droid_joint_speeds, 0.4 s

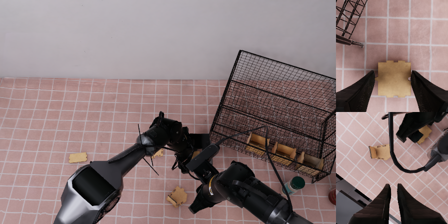R joints 44 80 -58 0 61 5, 196 -94 156, 11 12 -99, 65 -76 -2, 12. L joints -40 131 -100 -25 52 65, 342 -74 24, -1 -35 -93, -100 2 0, 57. Camera 18 8 939, 47 0 -88, 0 -100 1

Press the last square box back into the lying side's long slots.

[0.00, 0.00, 0.00, 0.00, 0.00, 0.00, 0.89, 0.00, 0.00, 0.01, 0.00, 0.00, 0.00, 0.53]
